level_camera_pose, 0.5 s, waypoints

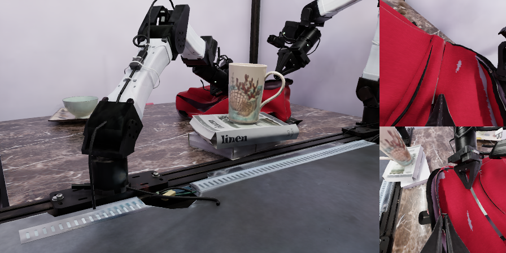R 291 112 1114, -65 68 -33, -41 6 91, 8. L 167 177 1146, 73 51 45, 68 -50 -53, 0. Camera 269, 0 25 97, 100 1 0
R573528529435568467459506591008 L542544536573551545568450447000

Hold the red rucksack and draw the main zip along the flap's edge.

R566527524433568470460501592000 L545547535573552545568452445000
